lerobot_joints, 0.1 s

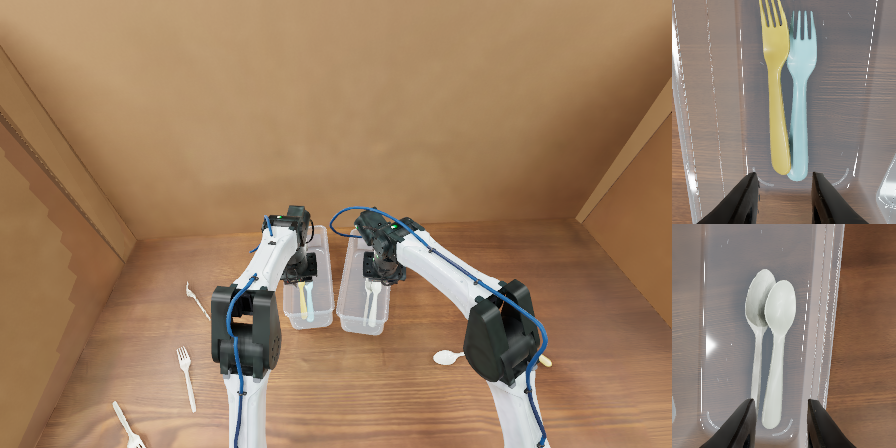R joints 30 125 115 -64 10 35, 444 -38 141, 31 -1 -95, -13 -99 -3, 25. L joints -11 127 114 -68 -2 -14, 460 177 114, 14 0 -99, 8 -100 1, 26. Camera -53 73 843, 71 0 -71, -3 -100 -4
{"right_j1.pos": 29.9, "right_j2.pos": 125.2, "right_j3.pos": 115.3, "right_j4.pos": -63.5, "right_j5.pos": 9.6, "right_j6.pos": 35.2, "right_grip.pos": 26, "left_j1.pos": -11.0, "left_j2.pos": 127.3, "left_j3.pos": 113.9, "left_j4.pos": -68.2, "left_j5.pos": -1.6, "left_j6.pos": -13.6, "left_grip.pos": 27}

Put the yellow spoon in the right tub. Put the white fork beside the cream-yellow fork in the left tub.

{"right_j1.pos": 21.0, "right_j2.pos": 115.4, "right_j3.pos": 105.2, "right_j4.pos": -67.4, "right_j5.pos": 5.7, "right_j6.pos": 12.7, "right_grip.pos": 34, "left_j1.pos": -3.2, "left_j2.pos": 116.8, "left_j3.pos": 108.0, "left_j4.pos": -72.3, "left_j5.pos": -0.4, "left_j6.pos": -11.3, "left_grip.pos": 28}
